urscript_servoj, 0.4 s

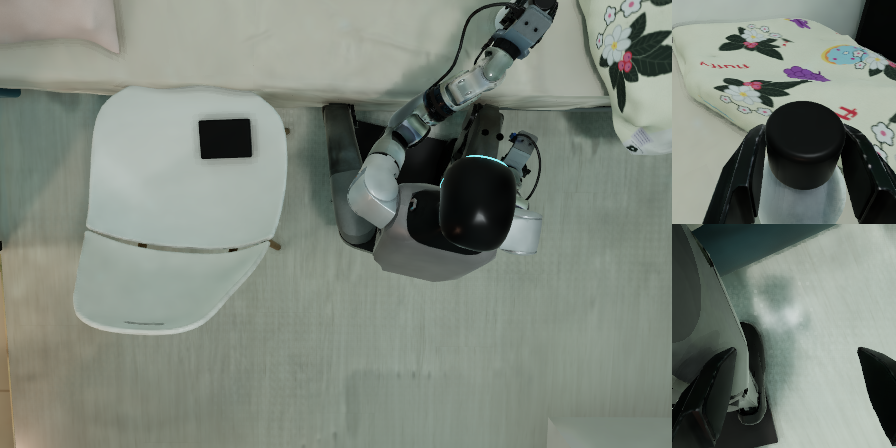R joints -27 -10 -15 77 6 -11 4, 145 -217 270, 43 -11 -90, -22 -98 2, 78. L joints -74 -2 -17 8 -23 41 24, 422 -88 722, 91 -40 -13, -40 -92 2, 43. Camera 95 219 1898, -14 -3 -99, 22 -97 -1
servoj([-0.4751, -0.1760, -0.2668, 1.3519, 0.0981, -0.1910, 0.0785]) # right
rq_move(0) # right
servoj([-1.2902, -0.0398, -0.2937, 0.1407, -0.3959, 0.7071, 0.4209]) # left
rq_move(115) # left

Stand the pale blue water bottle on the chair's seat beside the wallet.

servoj([-1.2518, 0.1040, 0.0229, 0.1552, -0.2495, 0.6528, 0.3777]) # left
rq_move(255) # left
